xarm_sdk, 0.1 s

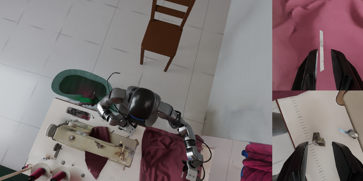R 157 -19 35, 17 48 -86, 93 -37 -2, 32. L 300 383 95, 60 -5 -80, -7 -100 1, 18. Camera 146 16 1201, -22 -7 -97, -30 95 0
right.set_servo_cartesian([157.5, -19.1, 34.8, -178.7, -30.4, 67.8])
right.set_gripper_position(337)
left.set_servo_cartesian([299.5, 382.6, 95.5, 179.1, -37.2, -3.6])
left.set_gripper_position(191)

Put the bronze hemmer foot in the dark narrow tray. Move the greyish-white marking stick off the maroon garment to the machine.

right.set_servo_cartesian([158.9, -14.0, 19.0, -178.8, -30.3, 67.3])
right.set_gripper_position(341)
left.set_servo_cartesian([303.5, 384.7, 77.3, 179.2, -37.2, -2.8])
left.set_gripper_position(178)
